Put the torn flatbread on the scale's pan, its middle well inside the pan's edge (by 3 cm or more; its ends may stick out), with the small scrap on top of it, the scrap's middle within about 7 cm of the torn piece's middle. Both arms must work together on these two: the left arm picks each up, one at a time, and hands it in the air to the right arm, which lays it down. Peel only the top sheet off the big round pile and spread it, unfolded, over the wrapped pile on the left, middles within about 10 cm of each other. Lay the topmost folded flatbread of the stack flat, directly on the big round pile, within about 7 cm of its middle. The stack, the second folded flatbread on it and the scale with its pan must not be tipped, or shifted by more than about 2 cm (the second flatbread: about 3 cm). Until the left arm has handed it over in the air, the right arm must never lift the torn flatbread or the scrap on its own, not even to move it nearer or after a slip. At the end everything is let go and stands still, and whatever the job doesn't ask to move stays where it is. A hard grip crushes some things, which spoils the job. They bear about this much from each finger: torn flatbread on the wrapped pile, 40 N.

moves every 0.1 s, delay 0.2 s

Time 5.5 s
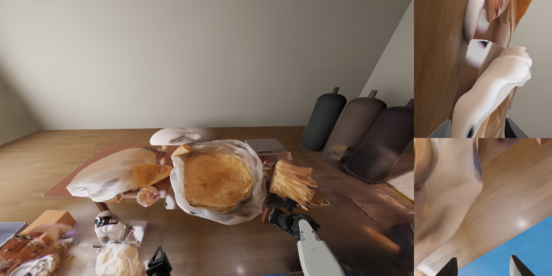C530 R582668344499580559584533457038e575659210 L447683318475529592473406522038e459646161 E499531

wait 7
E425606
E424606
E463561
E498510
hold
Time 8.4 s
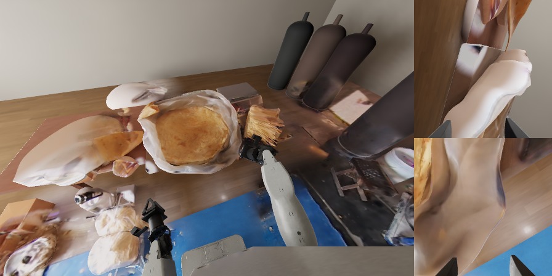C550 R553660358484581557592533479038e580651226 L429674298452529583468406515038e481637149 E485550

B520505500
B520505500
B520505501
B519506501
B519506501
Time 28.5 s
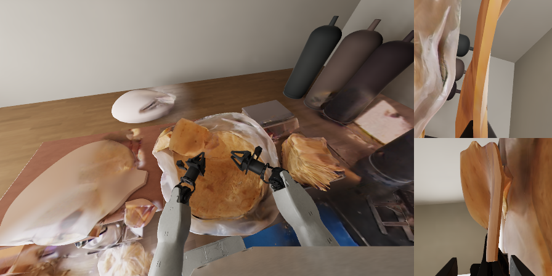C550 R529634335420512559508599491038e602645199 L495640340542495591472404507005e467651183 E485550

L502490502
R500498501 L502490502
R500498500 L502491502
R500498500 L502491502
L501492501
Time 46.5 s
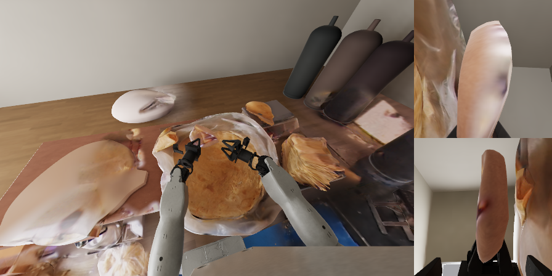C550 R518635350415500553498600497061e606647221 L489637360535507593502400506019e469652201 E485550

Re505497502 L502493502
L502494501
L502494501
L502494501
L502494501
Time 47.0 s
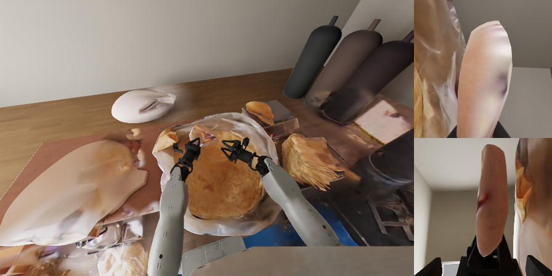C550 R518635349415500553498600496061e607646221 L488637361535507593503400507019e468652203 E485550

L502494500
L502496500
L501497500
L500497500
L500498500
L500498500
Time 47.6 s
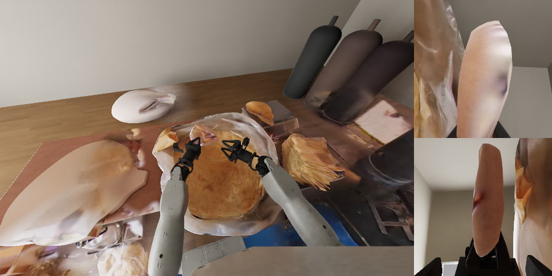C550 R518635349415500553498600496061e607646221 L489637361535506593502400506019e468652203 E485550

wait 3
R489500505
R479501510501499500500
R481499509
R485495510
R486497510
R485500509
R488498506
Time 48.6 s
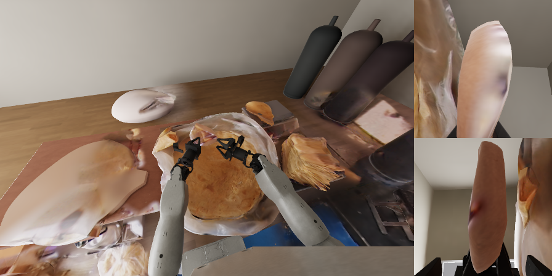C550 R511635353415500552498600497061e603648226 L489636361535506593502400505019e468652203 E485550

R492498505
R493500505
R492499505
R491498505
R492499505
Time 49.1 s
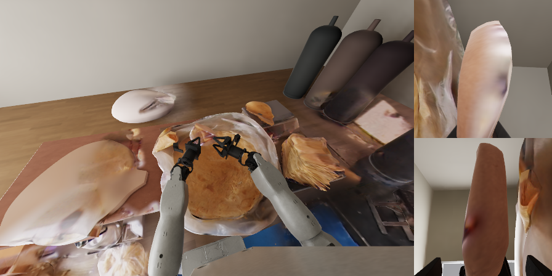C550 R507635356415499552498600497061e599648229 L489636361535506593502400505019e468652203 E485550

R492500505
R494499503
R497499501500500500460
R498499500500500500460
R499500500500500499460
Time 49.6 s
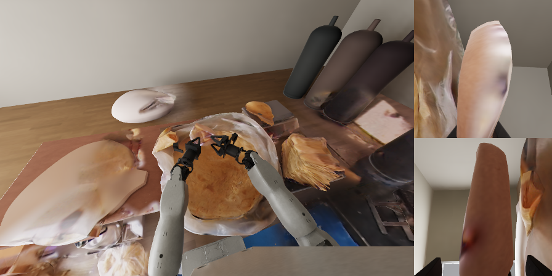C550 R504635357415499552498600497054e597649231 L489636361536506593502400505019e468652203 E485550

R499498500500500500473
R499499500500500500481
R499499500500500500481
R499499500500500500481
hold
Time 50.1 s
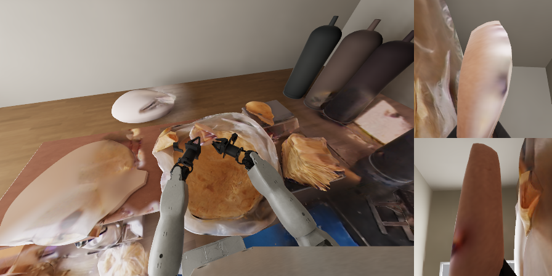C550 R504636357415500552498600497019e597649231 L489635361535505593501400505019e468652203 E485550

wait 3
L500500500499500500530
L500500500499500500530
L500499500500500500524
R500497500 L500498500501500500505
R500497500
R500497500
R500498500
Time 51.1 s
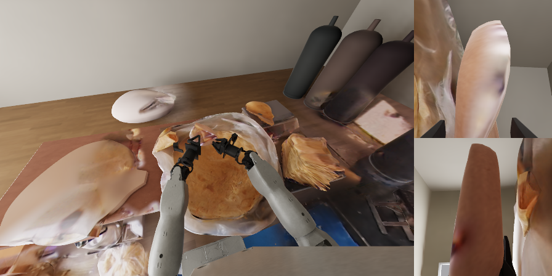C550 R504636357415501553499600497019e596649232 L489636361535506593502400505047e468652203 E485550

R500498500
hold
R507498511 L496498491
R513498521 L493498483
R518497528 L490500477499501501500
R522497529501502498490 L489505476497501502500
R523498526500502498490 L487507479496502506500
R524497523499502498490 L487507482495503509500
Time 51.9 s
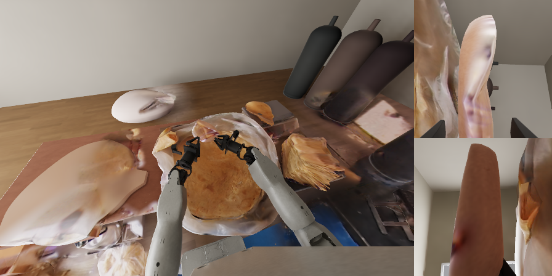C550 R507636363415500552497600496019e597648236 L488634357536504593501400504047e467652199 E485550

R528497521498504497490 L485509487493505513500
R530496520497504496490 L483510489492505515500
R529496519497504496490 L484510491492506516500
R529495519498505496490 L484507493493506516500
R530495519498505496490 L484506494493506515500
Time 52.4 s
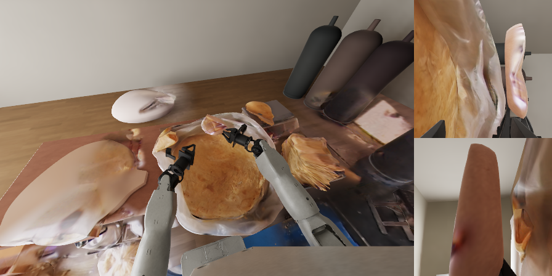C550 R520635375418505557502600493019e601646243 L481640347540524588521404516047e456651193 E485550

R529496518498504496490 L484507494493505515500
R530495519498505496490e499497508 L485508494493506516500
R530495520498505497490e496498508 L486508493493506516500
R527495519498504498490 L484507494493506516500e478493508
R524497517497503497490 L484507494493506515500
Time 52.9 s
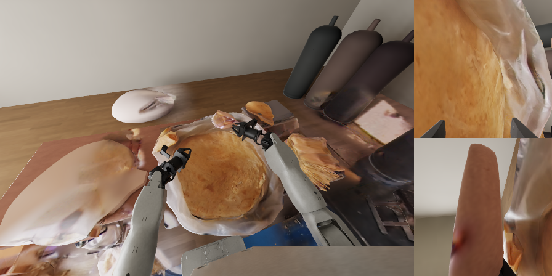C550 R536632385424513564507599489019e604644247 L474646344540546579547416525047e443649196 E485550

R530495519497505496490 L485507494493505515500
R535493522498506496490e498496512 L484507493493505515500
R534493522498505496490e495497513 L484507493493506515500e458482512
R528495521498504497490 L484507494493506515500e451478514
R525498519497503497490 L479508494492506517500e451475516
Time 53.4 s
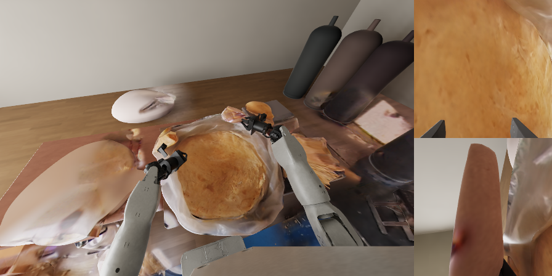C550 R550630395430519569512598484019e605643252 L468651340533566568570435530047e432645200 E485550

R529498520497504497490 L474505496493505518500
R533496521498505497490e499493515 L477505497493505517500
R532496521499504497490e497494516 L483507495493505515500e430447528
R526498520499503497490 L480507494492505516500e411420540
R523501519498503497490 L467505496492505520500e408400551
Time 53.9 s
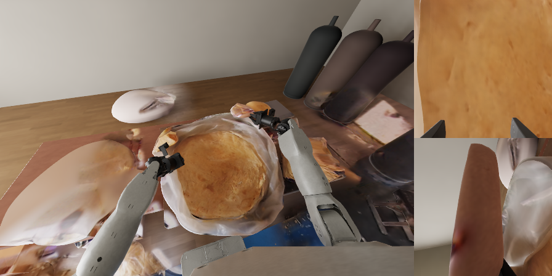C550 R564629405436526573515597479019e605640260 L464657335521581554587459528047e413635208 E485550

R527500520497503497490 L462507495491506523500e410383563
R530499520498503497490 L458513491488507526500e414368573
R530498521499503498490e503492518 L453520486486506528500e422363576
R528499520499503498490e502492518 L445524485485506531500e429356580
R525500520499503498490 L439527485486504531500e437365573
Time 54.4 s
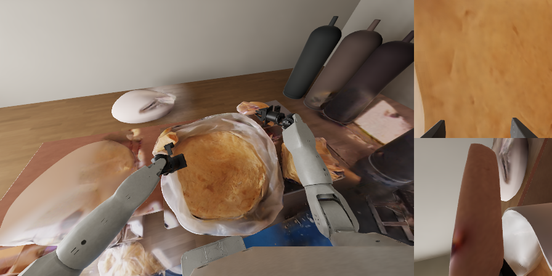C551 R576637412441530575517595474019e606642264 L466663335518585549592469522047e397626218 E485550

R523503519499502498490 L434531485487503530500e445375566
R516501512 L431529485488501528500e451385557
R508498505 L429526487489500526500e456395548
R502497501 L429521489491498524500e461406540
R511501508499501499490 L432523491492498521500e468422531
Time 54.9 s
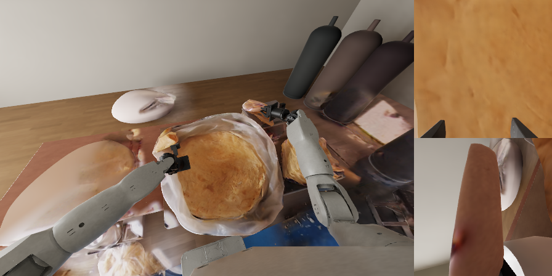C551 R588638420445533577518594472019e607637272 L469667333512590543597479515047e389612231 E485550

R521504517499502498490 L437524493494497518500e475439523
R528502522499503498490 L444519496495497515500e480452516
R530499523499503498490 L454512499497497511500e485465510
R527500521499502498490e514482519 L467502503499497507500e490478505
R524502520499502498490e514482518 L485493507501498503500
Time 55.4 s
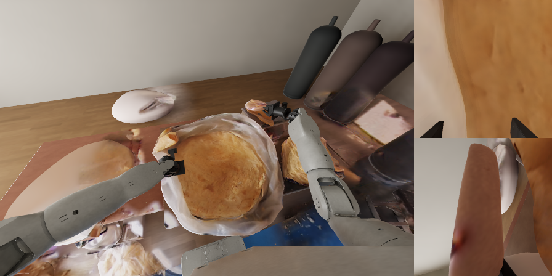C551 R595640426447535578519594470019e608634277 L458675330498593536599496515047e383598238 E485550

R525506517 L497493506
R525508515 L501498501
R521513511499502499490
R518517509e509488510
R515518507e510489508
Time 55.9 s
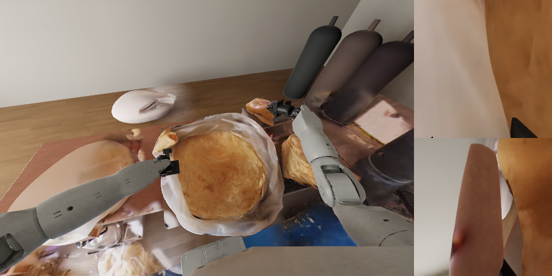C551 R606644435450537578520593469019e612626285 L451675331494593536598500518047e381593239 E485550

R516515505
R516509504
R508504502
R504504502
R504505502e507495502
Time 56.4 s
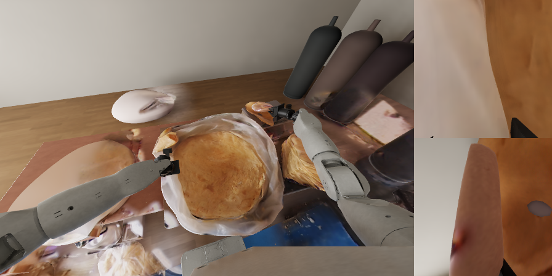C551 R611653437451538579520593468019e614621289 L451675331493593536598500518047e381593239 E485550

R506506502e509494502
R510506501
R510506500
R509508500
R507509500
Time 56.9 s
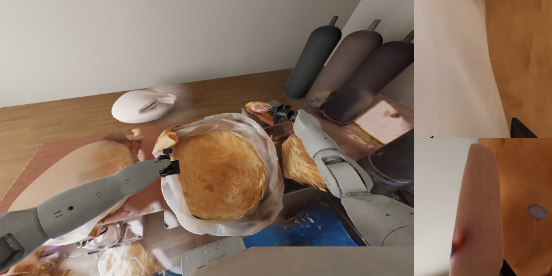C551 R611654438449536579519593470019e616619291 L451675331493593536598500518047e381594239 E485550

R506507500
R506506499e506499499
R505506498e506500498
R506506498
R505505498
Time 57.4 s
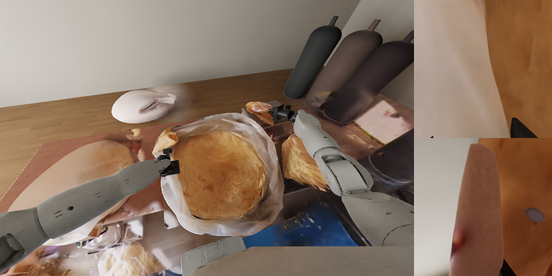C551 R612655439449535579518594470019e616618292 L451675331493593536598500518047e381594239 E485550

R505505498
R504505498
R503504498
R503504498
R503504498
R503504499
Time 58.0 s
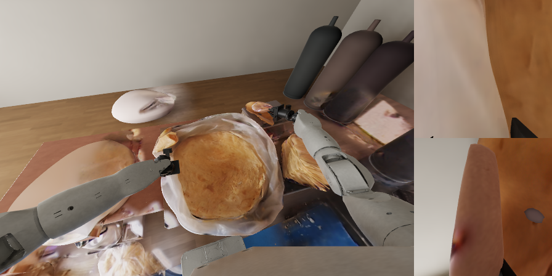C551 R612655439450535579519594470019e616617292 L451675331493593536598500518047e381594239 E485550

R502503499
R502503499499500499533 L500503500
R502502499499500499533 L500508500
R499500500501500500527 L500511499
R494491503503499502507 L500512500501500499500
R498487496502499502500 L501513498
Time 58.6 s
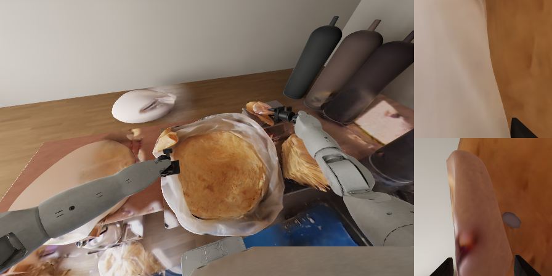C551 R615660438452540578521592466047e617618291 L451676332493593536598500518047e381594239 E485550

R504484488 L501514497
R510485482e524506476 L501513498
R514491479e524505476 L501513499e504510496
R514486480 L501513499e504511496
R510477483 L502515496
